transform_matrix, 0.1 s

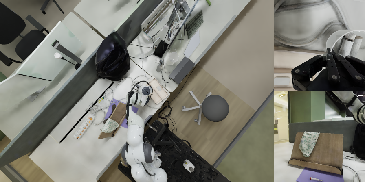R 521 -511 97, 16 -2 -99, 99 -2 16, 4. Camera 484 -412 1295, 4 -5 -100, -77 -64 0
matrix: 0.021 0.987 0.156 0.521 1.000 -0.017 -0.025 -0.511 -0.022 0.157 -0.987 0.097; gripper: 0.004

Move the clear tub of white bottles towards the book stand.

matrix: -0.030 0.990 0.140 0.491 1.000 0.030 0.001 -0.476 -0.003 0.140 -0.990 0.144; gripper: 0.000
